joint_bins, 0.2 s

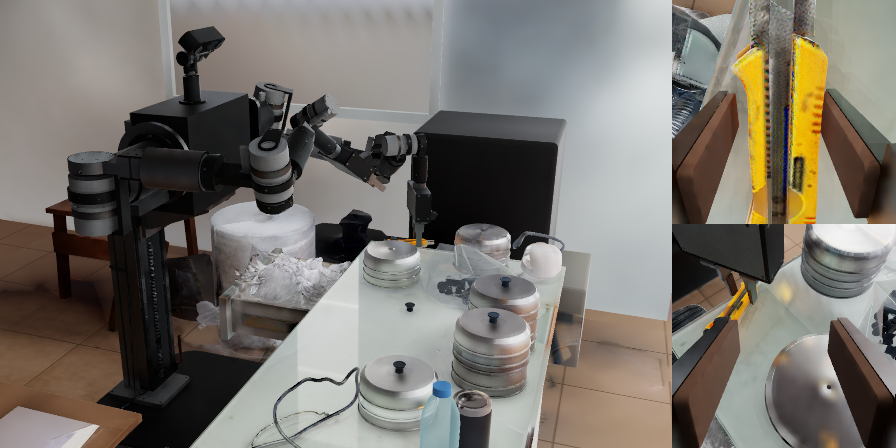R joints -1 98 19 -89 53 74 47, 467 118 254, 50 58 -64, 76 -65 0, 37. L joints 15 72 141 86 110 122 -82, 538 314 35, 1 0 -100, 42 -91 0, 33. Camera 1021 -1742 852, -32 88 -34, 94 34 0

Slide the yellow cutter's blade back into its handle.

128 128 128 128 128 128 128 130 129 128 128 128 128 127 128 1
